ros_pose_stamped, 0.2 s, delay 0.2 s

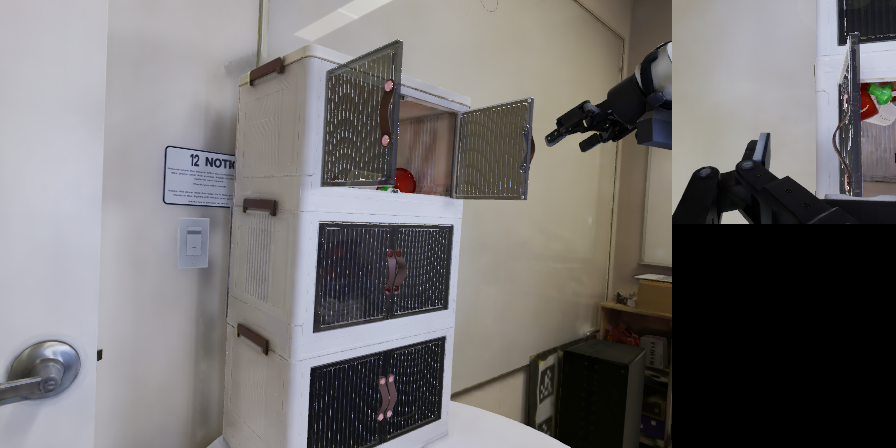R 554 -228 683, 88 -21 -42, 23 97 1, 87. Camera 153 569 540, 82 -57 -3, -57 -82 5
pose: {position: {x: 0.5543, y: -0.2283, z: 0.6828}, orientation: {x: 0.101, y: 0.837, z: -0.059, w: 0.535}}
gripper: {position: 0.0868}

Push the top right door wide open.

pose: {position: {x: 0.5494, y: -0.2284, z: 0.6827}, orientation: {x: 0.103, y: 0.839, z: -0.069, w: 0.531}}
gripper: {position: 0.0873}
